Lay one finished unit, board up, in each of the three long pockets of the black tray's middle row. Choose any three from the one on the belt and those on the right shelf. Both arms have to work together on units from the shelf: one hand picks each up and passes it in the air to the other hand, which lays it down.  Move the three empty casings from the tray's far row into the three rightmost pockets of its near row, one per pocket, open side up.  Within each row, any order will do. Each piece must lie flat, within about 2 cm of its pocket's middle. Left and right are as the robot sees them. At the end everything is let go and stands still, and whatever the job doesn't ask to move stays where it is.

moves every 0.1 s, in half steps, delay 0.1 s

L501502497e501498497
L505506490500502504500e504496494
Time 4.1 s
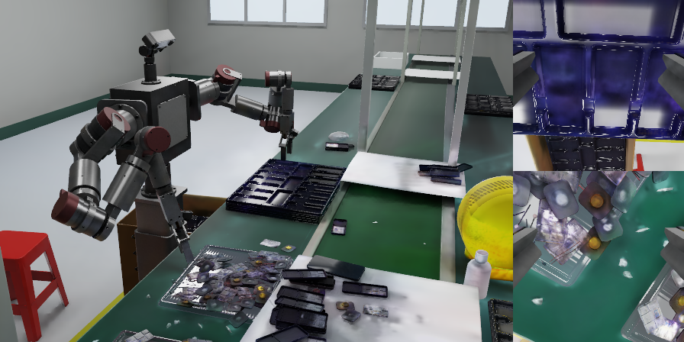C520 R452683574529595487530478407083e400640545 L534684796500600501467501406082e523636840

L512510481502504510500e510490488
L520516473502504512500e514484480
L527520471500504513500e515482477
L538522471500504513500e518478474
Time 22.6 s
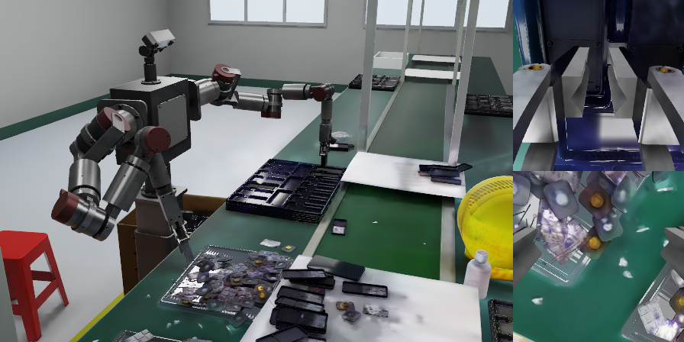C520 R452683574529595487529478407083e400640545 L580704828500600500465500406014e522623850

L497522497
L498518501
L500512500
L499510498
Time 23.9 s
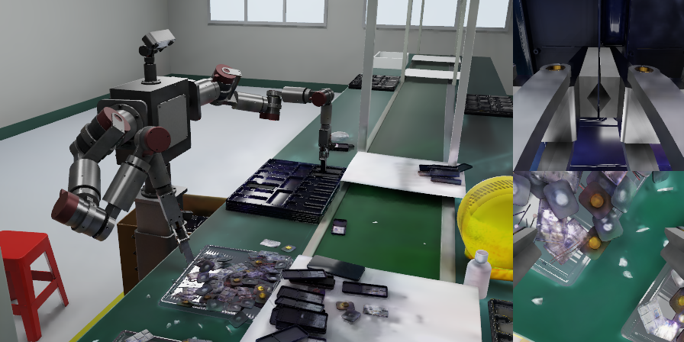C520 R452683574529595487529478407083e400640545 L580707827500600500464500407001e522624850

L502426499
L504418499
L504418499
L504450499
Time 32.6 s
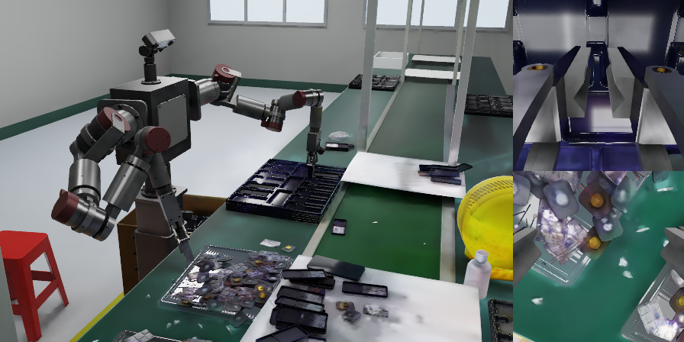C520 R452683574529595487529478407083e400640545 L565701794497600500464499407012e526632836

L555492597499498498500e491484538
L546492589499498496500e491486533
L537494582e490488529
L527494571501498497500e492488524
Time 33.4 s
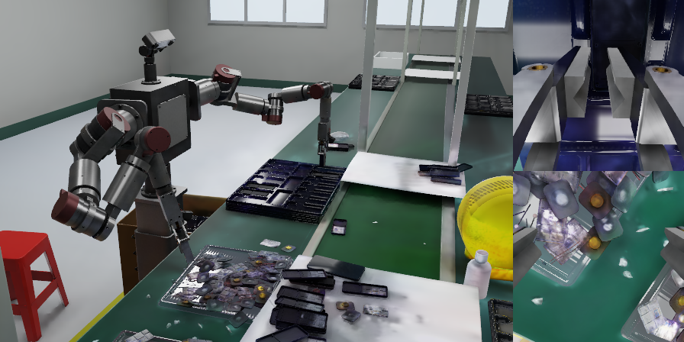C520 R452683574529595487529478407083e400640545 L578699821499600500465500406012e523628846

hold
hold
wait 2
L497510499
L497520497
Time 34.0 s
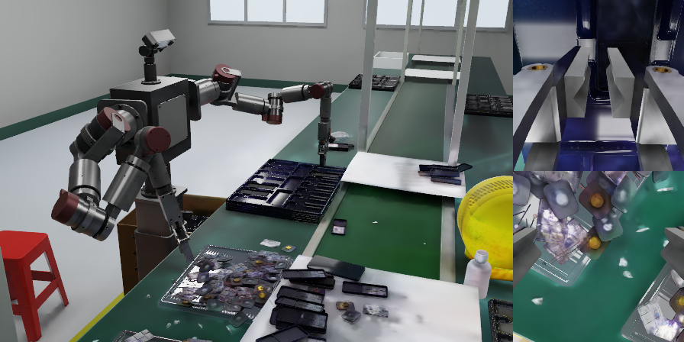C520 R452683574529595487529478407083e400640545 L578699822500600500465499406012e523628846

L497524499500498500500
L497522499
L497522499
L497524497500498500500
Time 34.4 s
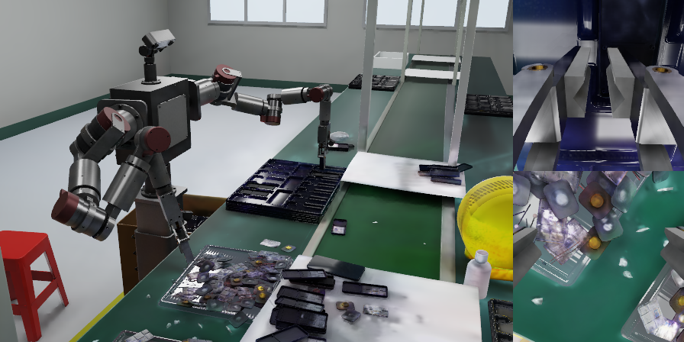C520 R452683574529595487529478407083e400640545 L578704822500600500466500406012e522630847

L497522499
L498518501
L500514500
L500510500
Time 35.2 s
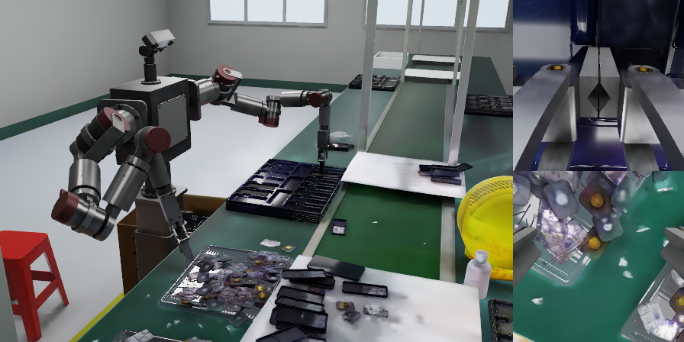C520 R452683574529595487529478407083e400640545 L578708822500600500467500406001e521631847

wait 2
L498488501
L498478501
L500442500
L502408499
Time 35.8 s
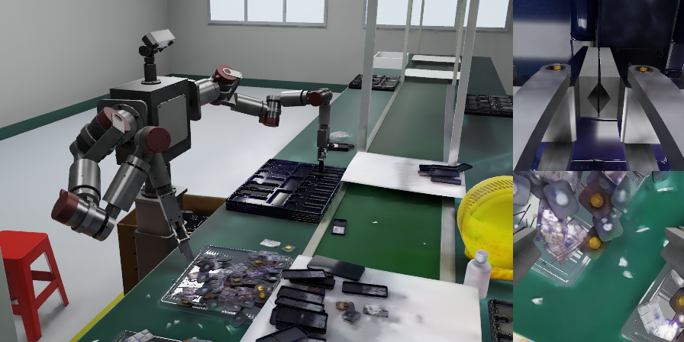C520 R452683574529595487529478407083e400640545 L577703822499600501467500406001e522630847

L505438496
L505480496
hold
hold
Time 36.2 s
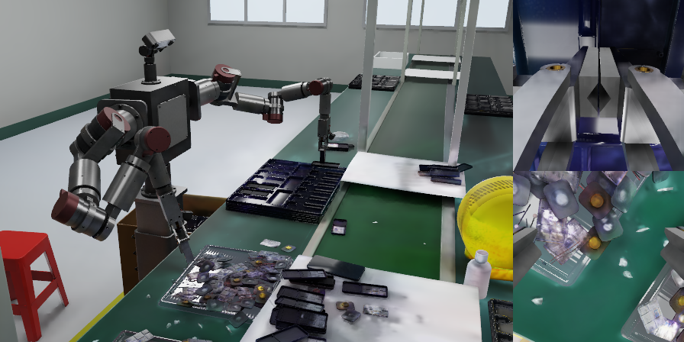C520 R452683574529595487529478407083e400640545 L578695822500600500467500406001e523627846

L500500496e501500497
L496502484e504502492
L492504467e506504487
L486506450e508506480
L480506435501500502499e509508473
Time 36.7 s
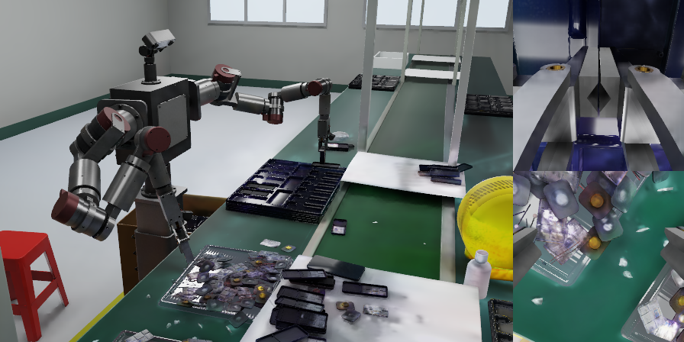C520 R452683574529595487529478407083e400640545 L577695816501600500468500405001e524628844

L471508423e512510468
L463508413e510512464
L454510406501502502499e511514460
L445510399e511514455
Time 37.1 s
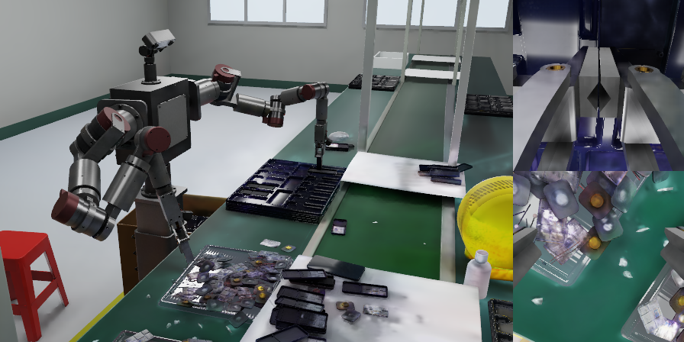C520 R452683574529595487529478407083e400640545 L569697798499600501470500405001e526630838

L435510394e510514452
L425508398501502502499e509516450
L415508399e507516444
L408506402e504516443
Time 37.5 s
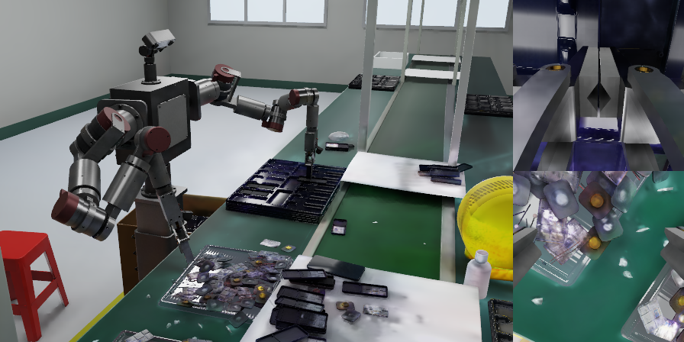C520 R452683574529595487529478407083e400640545 L551699774498600501471501404001e528634826

L401504411e502514444
L396504421501506502499e502514442
L393502431500508500499e499512441
L392500440500506500499e496512444
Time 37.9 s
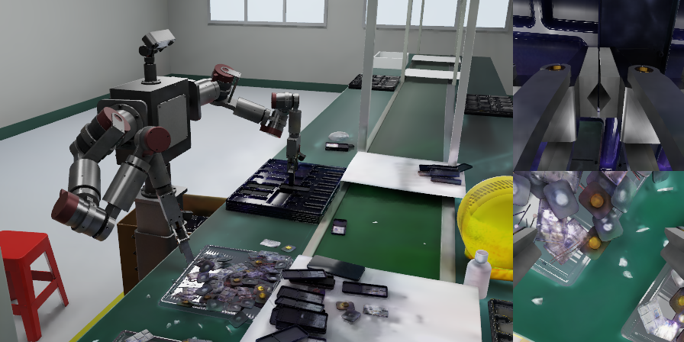C520 R452683574529595487529478407083e400640545 L532700760498600501470501405001e528637816

L393500453e494512445
L396498462499506498499e492510445
L401498471499506498499e491510448
L411498480e489508453
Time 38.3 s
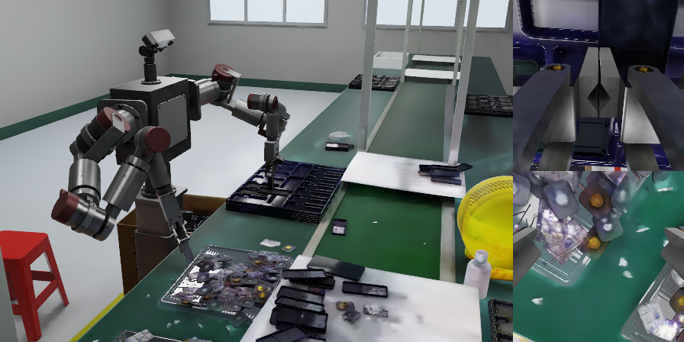C520 R452683574529595487529478407083e400640545 L508700751499600502469501405001e526639804

L419496488497506499499e488506457
L427496493497506499499e490506461
L437498498e489504466
L449498500499504498499e491502469
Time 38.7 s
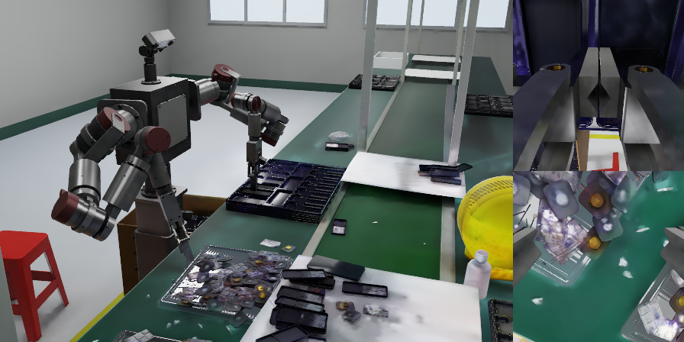C520 R452683574529595487529478407083e400640545 L495700750499600501467500405001e525640797

L462496501e493502475
L473498502e494502483
L483500500e497502493
L494498500e499500498
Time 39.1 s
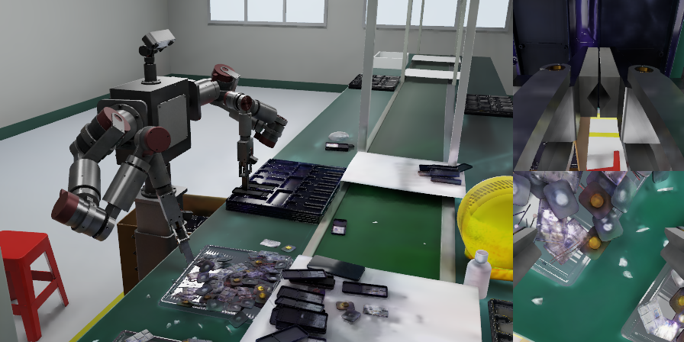C520 R452683574529595487529478407083e400640545 L488699750500600501466500406001e523640793

hold
hold
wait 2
L500508500
L502518499
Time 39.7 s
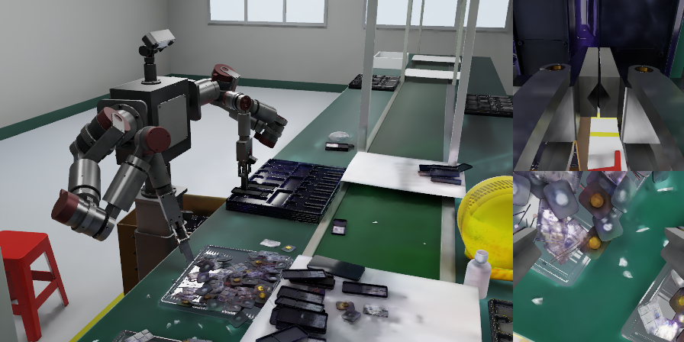C520 R452683574529595487529478407083e400640545 L488700751500600501466501406001e523641793

L500520500498502501499
L500520500
L501522502
L501522502
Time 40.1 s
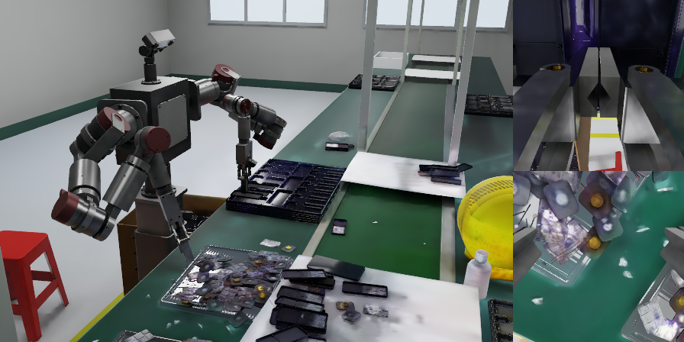C520 R452683574529595487529478407083e400640545 L488704750500600500464500407001e522643795

L501518502e485526506
L501516502e482526504
L496514501
L498510501
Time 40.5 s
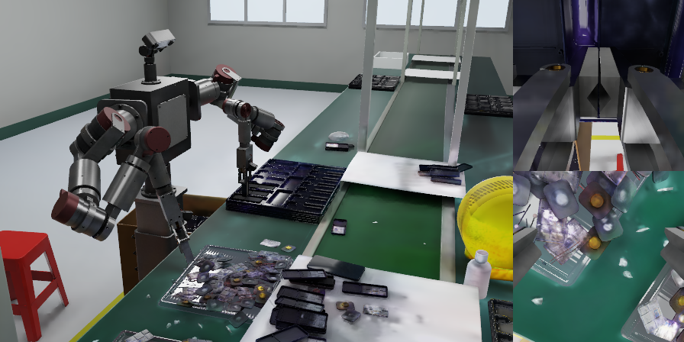C520 R452683574529595487529478407083e400640545 L489707751500600500464500407001e520647797

L500506500500500500514
L500502500500500500513
L500500500500500500510
hold
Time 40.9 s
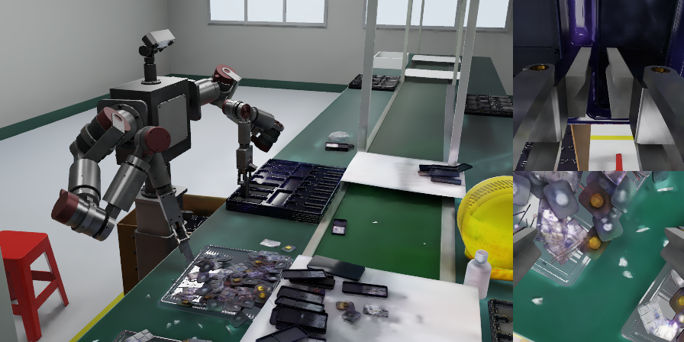C520 R452683574529595487529478407083e400640545 L488708751500600500464500407012e520647797

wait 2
L500486500
L500472500
L499460498500500500540
L499450498500500500540
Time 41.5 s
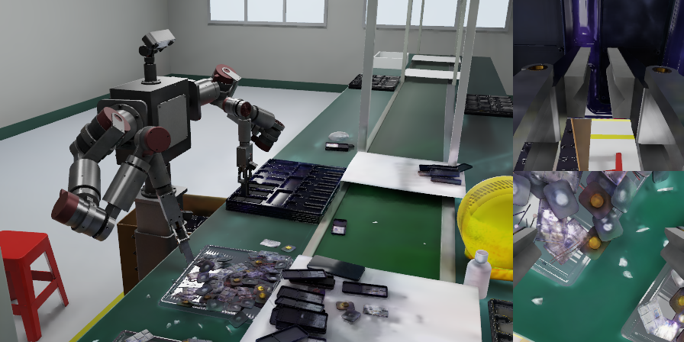C520 R452683574529595487529478407083e400640545 L488702751500600501465500406034e521645794

L501468497499500498540
L501490497499502498527
L500500500500502500515
L500500500500500500506
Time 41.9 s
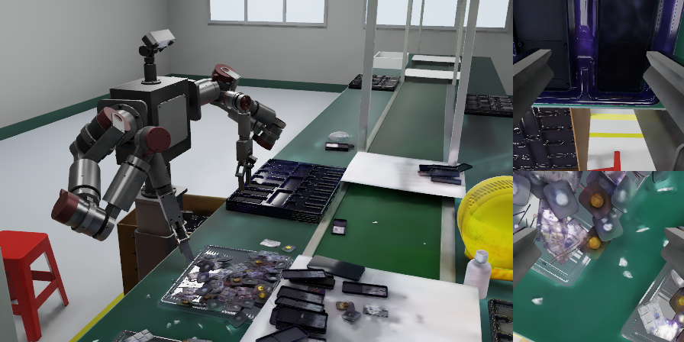C520 R452683574529595487529478407083e400640545 L488699750500600500465500406069e522643792

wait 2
L502500499e501500502
L501500497500504500500e501500502
L502498493500506500500e502498499
L503498490501510502500e501496497
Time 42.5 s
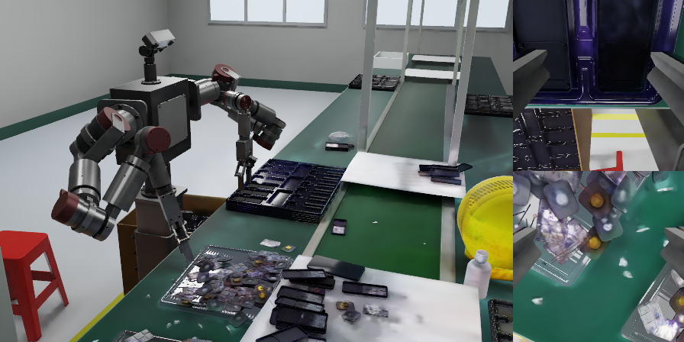C520 R452683574529595487529478407083e400640545 L489699750501600500463500407070e522643792

L506498487499514503500e503494497
L506496483499516503500e502494495
L508496480501520502500e503492490
L507496478501522502500e502490489
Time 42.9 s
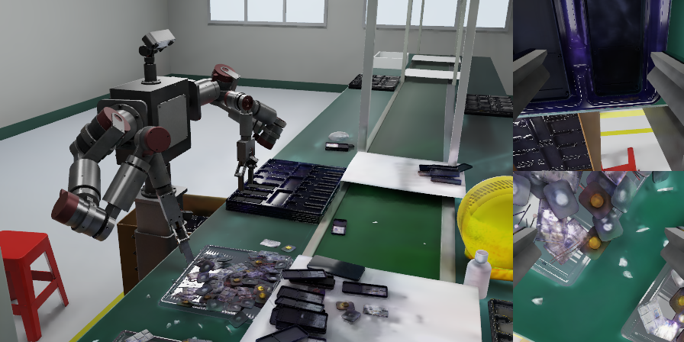C520 R452683574529595487529478407083e400640545 L490698747499600500451500413070e522641791

L508494476499524503500e502488489
L509494473499526503500e503488490
L510494471499528503500e504486488
L510492471497530503500e504486488
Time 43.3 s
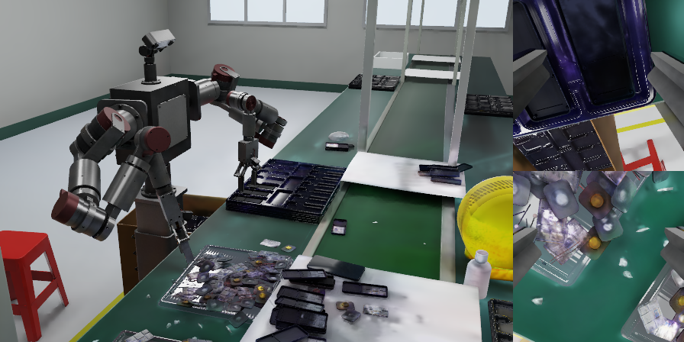C520 R452683574529595487529478407083e400640545 L492697741496600500432498427070e523639788

L512490468496530501500e504486488
L513490465496532501500e503484484
L514488463497534503500e503482484
L514488463497534503500e503482486
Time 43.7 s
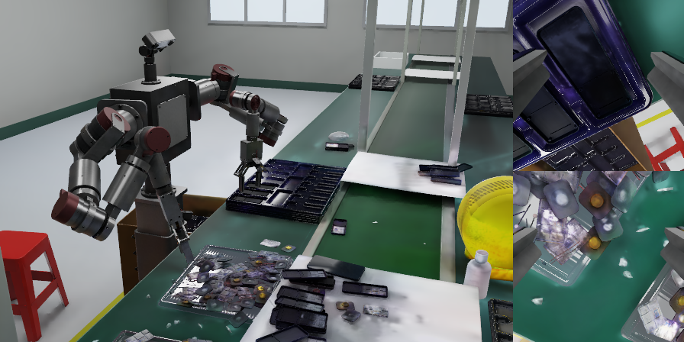C520 R452683574529595487529478407083e400640545 L494696735495600499417495444070e523636786

L514488463494534502500e503482486
L516486462493536503500e502482489
L518486461493536503500e501482487
L519486459493536503500e501480485
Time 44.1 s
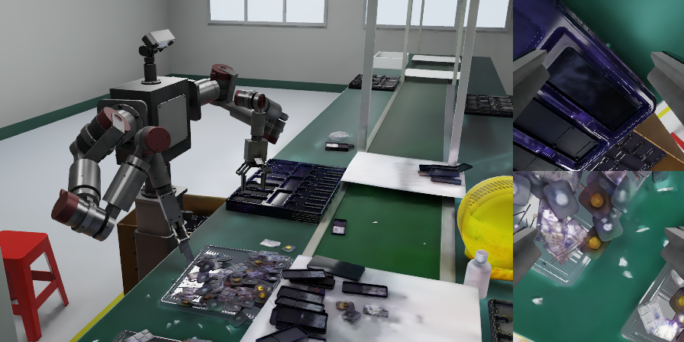C520 R452683574529595487529478407083e400640545 L497693727492600496405491469070e524632783

L517484460492536501500e501480485
L517482460492536501500e500478483
L519482461492536501500e501478485
L519484461492534501500e501480485
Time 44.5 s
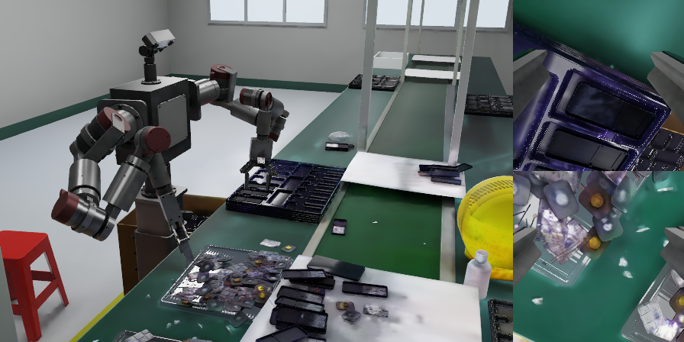C520 R452683574529595487529478407083e400640545 L501690719489599493401489498070e524628780

L518484463491532499500e500482487
L518482463491532499500e500482489
L519482465489532500500e500482489
L519482465489530498500e501482491
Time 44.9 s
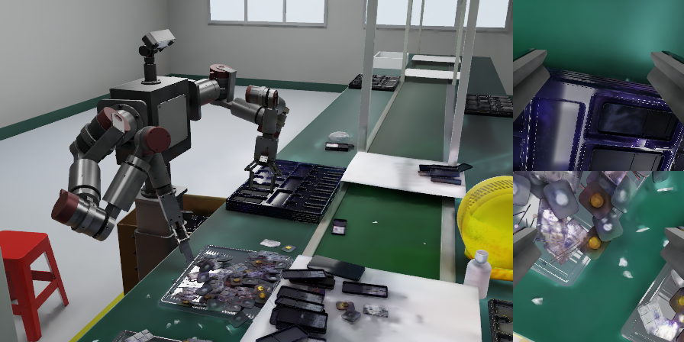C520 R452683574529595487529478407083e400640545 L506686710487599489404490527070e524624777

L519482470490528497500e498482490
L517484472493526498500e498484488
L515484473493524498500e498484490
L516484475490524497500e500486494
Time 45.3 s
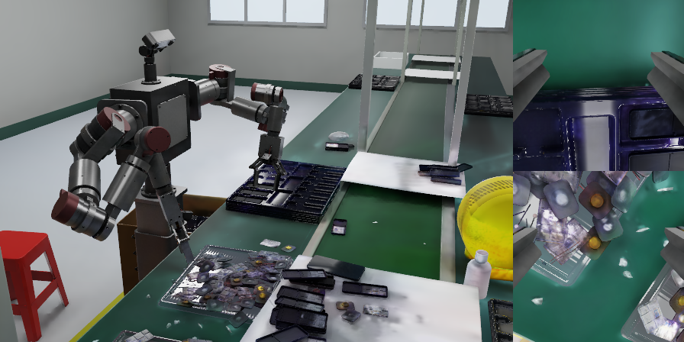C520 R452683574529595487529478407083e400640545 L509683705486598486410493544070e524621775

L516486475490522497500e500488494
L514488480493518498500e500490494
L511488483495516498500e498490494
L510490486495514498500e498492494
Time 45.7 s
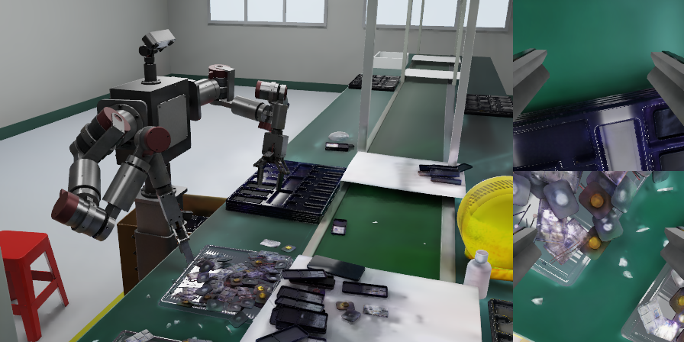C520 R452683574529595487529478407083e400640545 L512681701485597483418498557070e524619774

L508494488495510498500e499494496
L505496492497506499500e499494498
L504496494e499496498
L503498497e499498498
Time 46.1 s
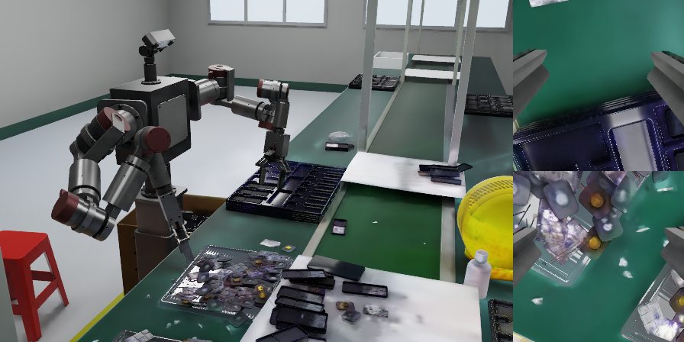C520 R452683574529595487529478407083e400640545 L513679699485597481421500561070e524618774

hold
hold
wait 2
R510498503502500499500e503502503
R538492511508502493500e514508508
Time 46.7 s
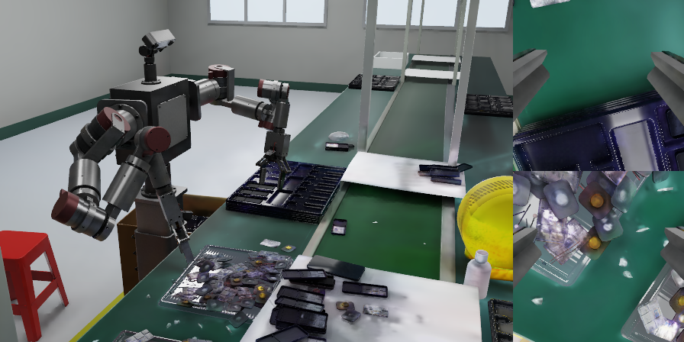C520 R452683574529595487529478407083e402640546 L513679699485597481421500561070e524618773

R576486521517506487500e525516516
R606482527522508483500e541522523
R631478526523510481500e552524532
R644478521523512483500e562526541
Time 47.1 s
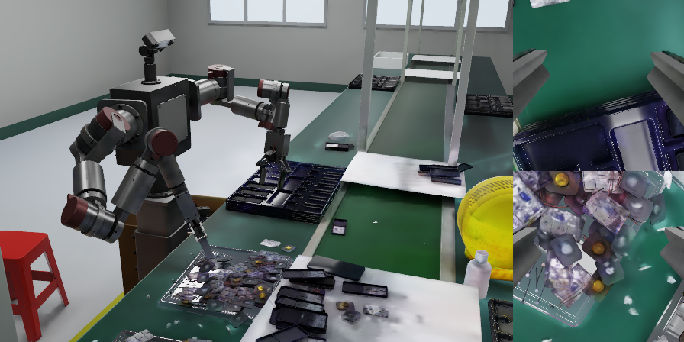C520 R474680578540592498522489403083e408644550 L513679699485597481421500561070e524618773

R649484515522514483500e567524548
R646494507520514486500e566522552
R637510500516512492500e566518557
R621526499509512497500e564514557
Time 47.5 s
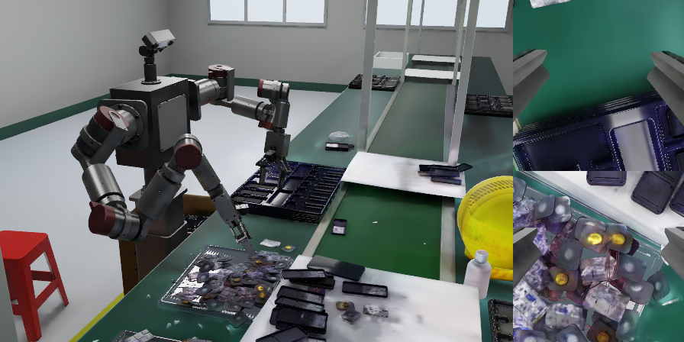C520 R504679578548587506511500401083e421648560 L513679699485597481421500561070e524618773

R603536500504508500500e557510556
R581538504501504502500e551506551
R562538505498504505500e540502545
R543534507e532500535
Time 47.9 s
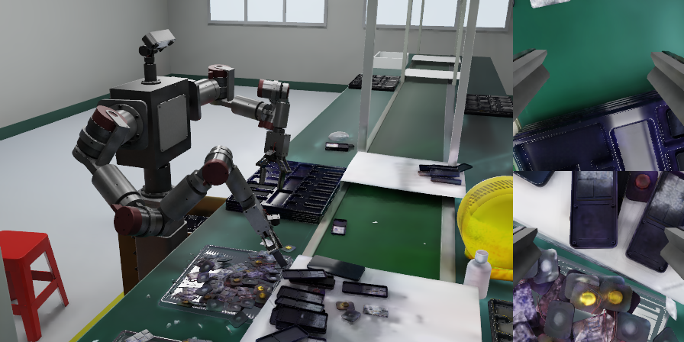C520 R522687577547588504506501400083e431650569 L513679699485597481421500561070e524618773

R524518506499500503500e517500522
R508506505e508500510
hold
hold
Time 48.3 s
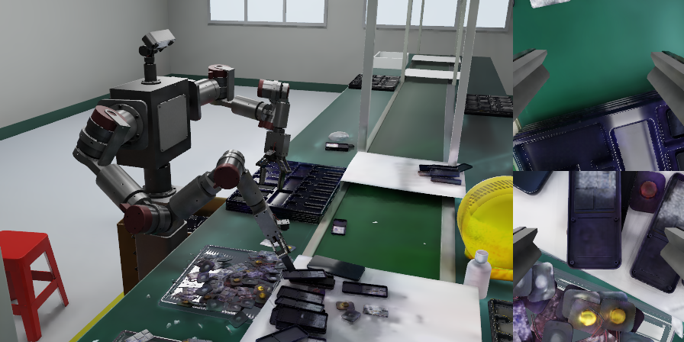C520 R525689578546589503507500400083e434650573 L513679699485597481421500561070e524618773

hold
hold
R501504502497500499483
R499508503496500500483
R499510503496500500488
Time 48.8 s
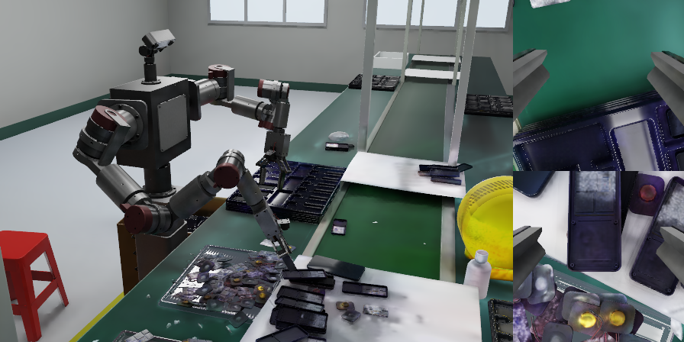C520 R525690578547588502507499400068e434650574 L513679699485597481421500561070e524618773

R499510503
R499508503496500501500
R499506503
R501504502497500499500
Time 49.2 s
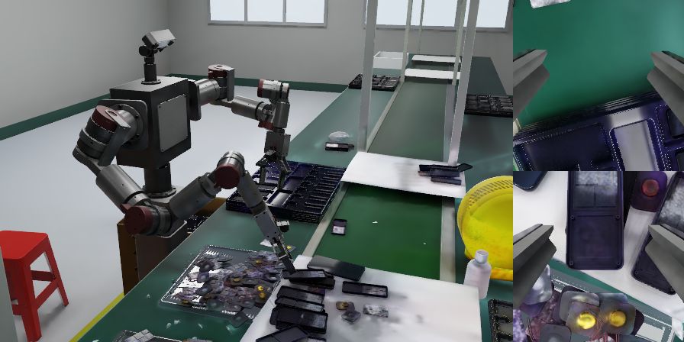C520 R525692579546589500507496400066e434652575 L513679699485597481421500561070e524618773

R500506500e499510513
R499506503e501510515
R500506504
R499506503498500501500
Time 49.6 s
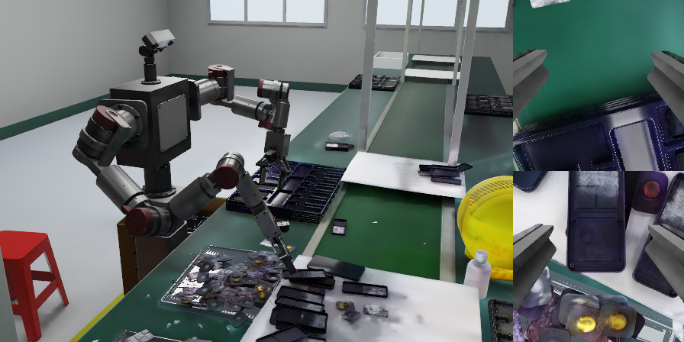C520 R525692579547588499507495400066e434653576 L513679699485597481421500561070e524618773

R498506501
R500506500
R500506500
R501506502497502499500
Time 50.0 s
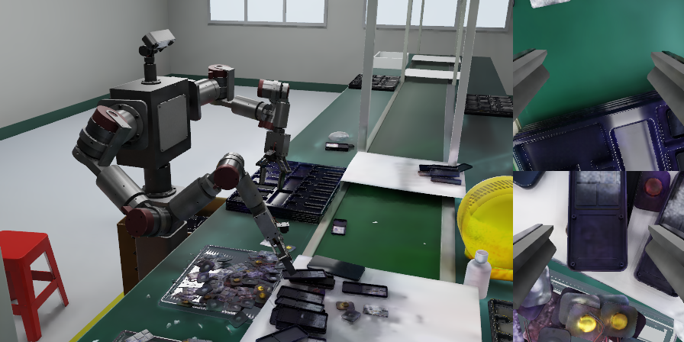C520 R525693579547588498507494400066e433653577 L513679699485597481421500561070e524618773

R498506501
R499506503
R500504500
hold
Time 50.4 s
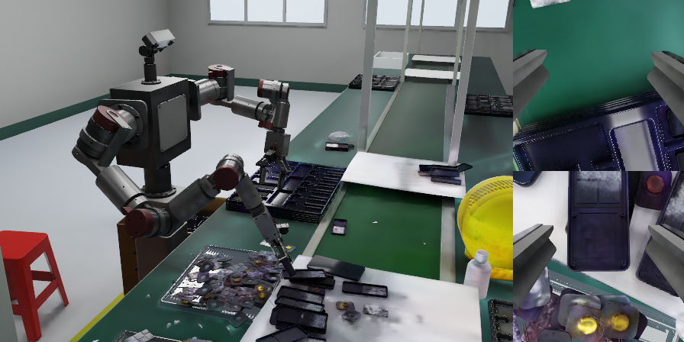C520 R525694579547588497506493400066e433654577 L513679699485597481421500561070e524618773

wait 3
R498506501
R496512500499498503500
R496516500
R498516501
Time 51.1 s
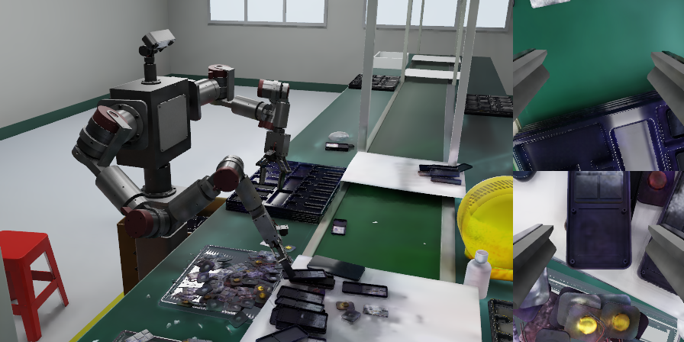C520 R525696579546588497507493400066e432655577 L513679699485597481421500561070e524618773

R500514500
R500510500
R500504500500500500460
R501502502500500500460
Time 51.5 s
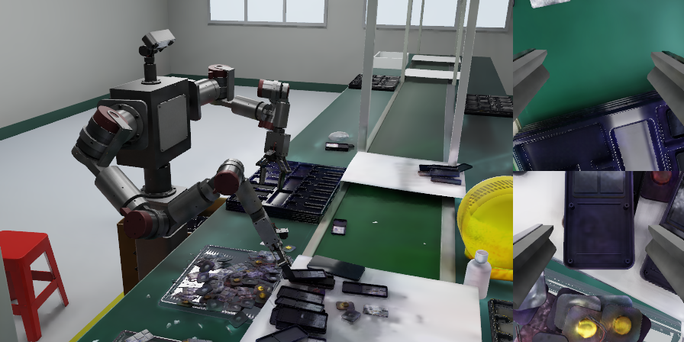C520 R525698579546589497506493400055e432656577 L513679699485597481421500561070e524618773

R501502502500500500460
R498500501500500500460
R498500501500500500460
R500500500500500500460
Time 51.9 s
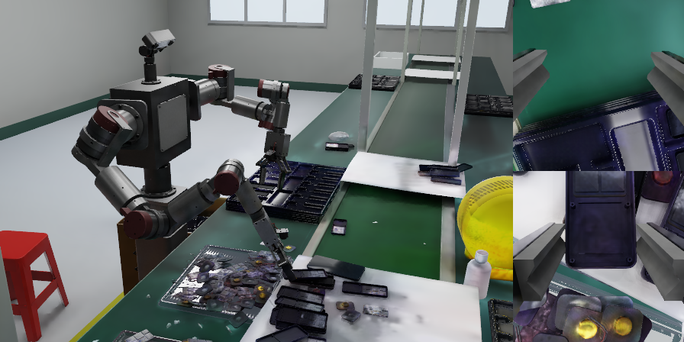C520 R525698579547588497507493400051e432655577 L513679699485597481421500561070e524618773

R500490500
R500478500
R500454500
R502436499
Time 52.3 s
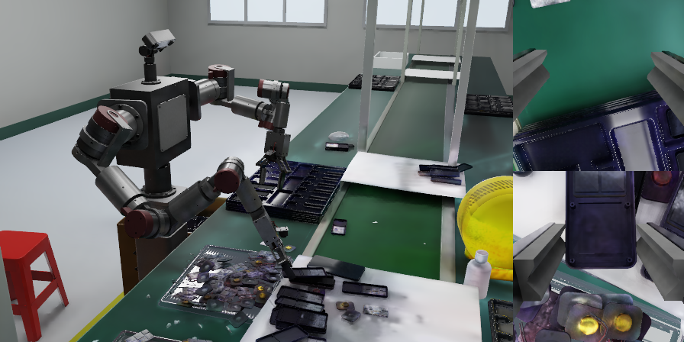C520 R524694580546589497507493401051e433654577 L513679699485597481421500561070e524618773

R504458499
R504486499
hold
hold
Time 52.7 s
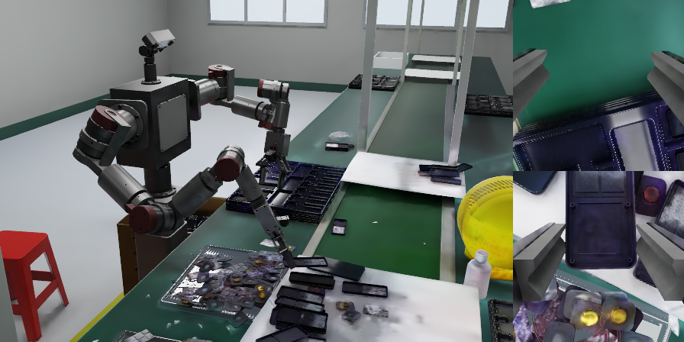C520 R525689580546589497507493401051e437651578 L513679699485597481421500561070e524618773

R504500533502494499490e503504509
R512504617504476500490e517506534
R510506722506454500490e533506565
R489500803508438499490e542506591
R452494834509428501490e544500605
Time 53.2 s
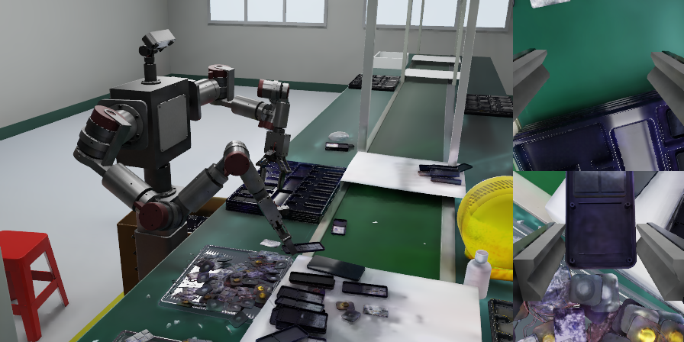C520 R525690620545588513535497406051e441652587 L513679699485597481421500561070e524618773

R461492698504456500490e525498567
R440490683503458501490e520496565
R400494729503444501490e523492583
R388492715502444499490e516492584
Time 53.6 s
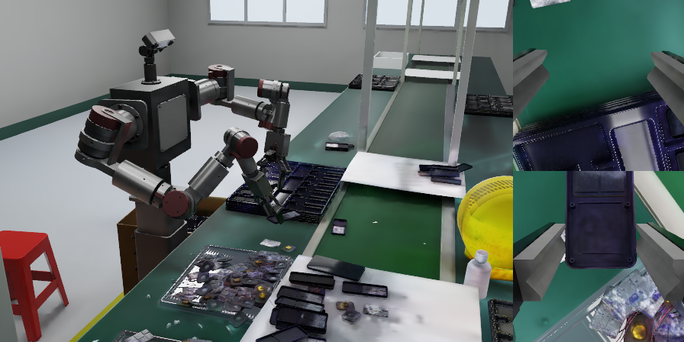C520 R510689668534588532568500426051e446652603 L513679699485597481421500561070e524618773

R424494627500464500490e510492554
R468496551500486500490e505494524
R493498511
hold
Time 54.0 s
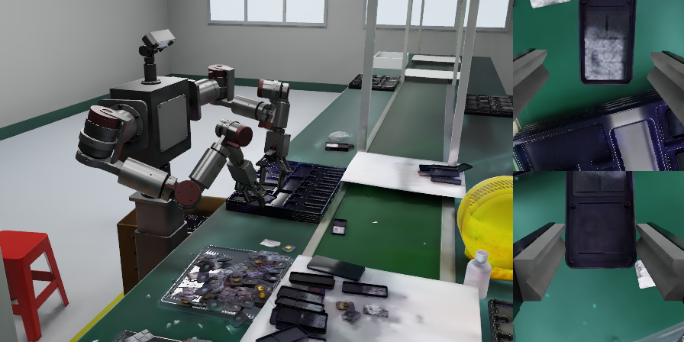C520 R500688685529588537579501438051e448650612 L513679699485597481421500561070e524618773

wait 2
R506480498
R512460498
R511456500
R506460500e506486532
